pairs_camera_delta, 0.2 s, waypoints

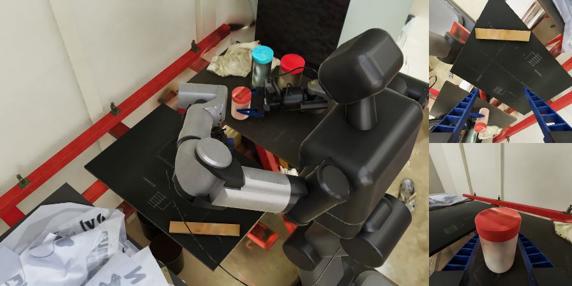R 96 -150 1660, -99 7 8, -1 -80 60, 71. L -24 48 1332, 0 60 80, -100 3 -2, 101. Camera 1295, 0 -60 -80

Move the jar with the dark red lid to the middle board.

R: position x=+0 y=-2 z=-3 rotation rx=-0.1 ry=+0.0 rz=+0.0 grip=-41 | L: rotation rx=+0.1 ry=-0.1 rz=+0.0 grip=+1
